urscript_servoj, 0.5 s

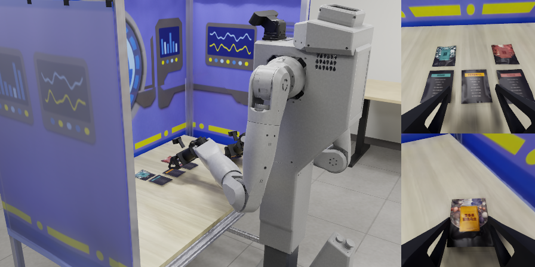R joints 24 1 6 115 -24 -34 -45, 428 -256 32, 63 -41 -66, -52 -86 3, 74. L joints -1 15 -30 -105 39 38 -43, 552 73 66, 77 0 -64, 1 -100 1, 88. Camera -612 1464 884, 55 -76 -34, -81 -59 0
servoj([0.4203, 0.0097, 0.1002, 2.0027, -0.4127, -0.5907, -0.7879]) # right
rq_move(46) # right
servoj([-0.0137, 0.2644, -0.5291, -1.8339, 0.6802, 0.6625, -0.7572]) # left
rq_move(4) # left

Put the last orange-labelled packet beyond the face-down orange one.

servoj([0.2412, 0.0366, 0.2391, 1.9091, -0.3799, -0.6567, -0.7922]) # right
rq_move(62) # right
servoj([-0.3062, 0.3728, -0.4615, -2.0873, 0.6237, 0.6318, -0.7331]) # left
rq_move(1) # left
